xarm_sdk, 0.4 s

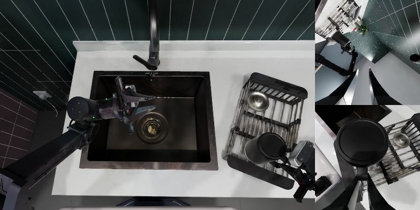R 217 -409 125, 41 44 -80, 73 -68 0, 18. L 370 -8 228, 9 -98 17, 71 18 69, 28. Camera 152 -36 758, 37 2 -93, 1 -100 -1
right.set_servo_cartesian([217.5, -409.4, 125.3, -180.0, -37.2, 46.9])
right.set_gripper_position(177)
left.set_servo_cartesian([369.6, -7.7, 227.9, 76.4, 45.2, -4.7])
left.set_gripper_position(268)

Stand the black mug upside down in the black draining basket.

right.set_servo_cartesian([216.3, -411.5, 100.7, -180.1, -36.3, 51.4])
right.set_gripper_position(0)
left.set_servo_cartesian([369.7, -7.7, 227.9, 76.4, 45.2, -4.7])
left.set_gripper_position(273)
